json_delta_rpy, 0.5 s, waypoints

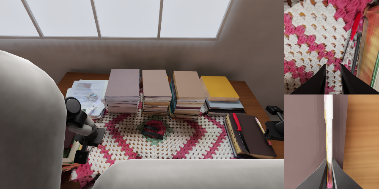R 360 -500 90, 17 -2 -98, -12 -99 0, 7. L 334 268 76, 1 6 -100, 10 99 7, 21. Base. Camera 61 61 672, 69 0 -72, 0 -100 0

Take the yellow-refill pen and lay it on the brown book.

{"right": {"position": {"x": 1.4, "y": 0.9, "z": -10.4}, "rotation": {"roll": 0.2, "pitch": 0.0, "yaw": 0.0}, "grip": 0.25}, "left": {"position": {"x": 0.2, "y": -0.1, "z": 0.0}, "rotation": {"roll": 0.0, "pitch": -0.1, "yaw": 0.1}, "grip": 0.25}, "base": {"forward": -0.3, "left": -0.2, "turn_left": 0.0}}
